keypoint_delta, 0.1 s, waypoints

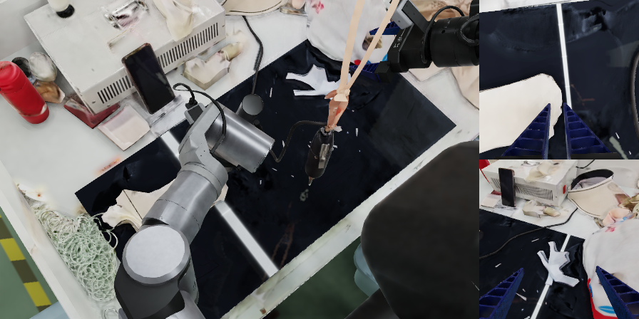R 263 794 599, -72 57 39, 49 2 87, 103. L -49 926 395, -15 95 28, 85 -2 53, 20. Camera 963, 0 92 40, 100 0 0

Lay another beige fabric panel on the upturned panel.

L500460500504500502496500498
